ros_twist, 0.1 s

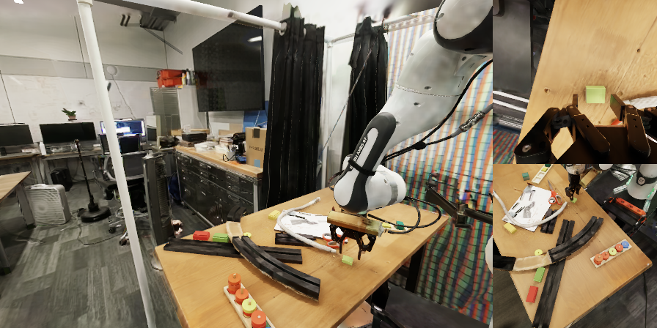R 339 -225 37, 0 -1 -100, 99 17 0, 49. Camera 134 463 518, 69 -68 -24, -71 -71 -3

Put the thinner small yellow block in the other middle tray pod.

twist: {linear: {x: -0.001, y: 0.002, z: -0.009}, angular: {x: 0.00, y: 0.00, z: 0.00}}
gripper: {position: 0.049}
